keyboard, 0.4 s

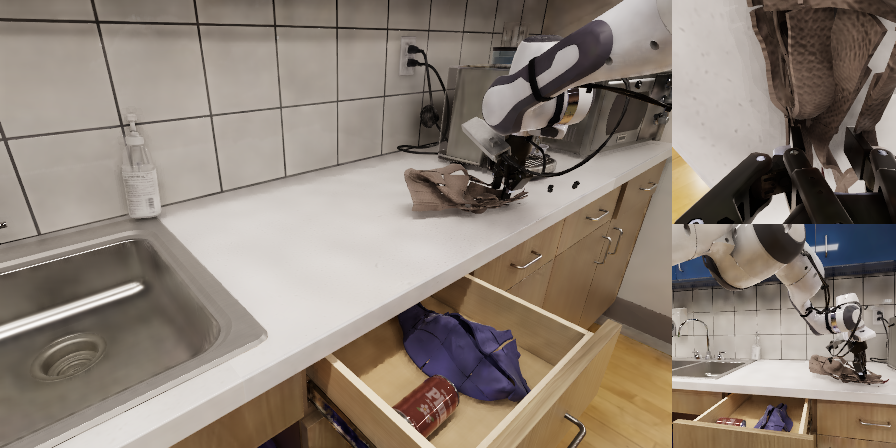R 392 313 877, 5 95 30, -26 -28 92, 36. Camera 542, 0 41 91, 100 1 0

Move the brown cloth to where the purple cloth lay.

> r1 x36
